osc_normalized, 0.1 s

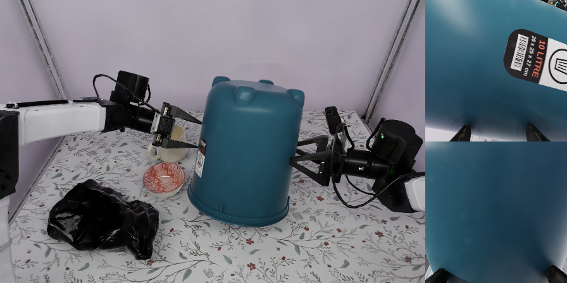R 293 -168 225, 25 97 -2, 90 -24 -37, 94. L 355 55 232, -17 -96 -20, -63 26 -73, 52. Camera -172 4 651, 77 2 -64, 1 -100 -1

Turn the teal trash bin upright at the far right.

[0.029, -0.029, -0.005, 0.038, 0.108, 0.004, -1.00, 0.023, -0.021, -0.005, 0.029, 0.097, 0.009, -0.10]
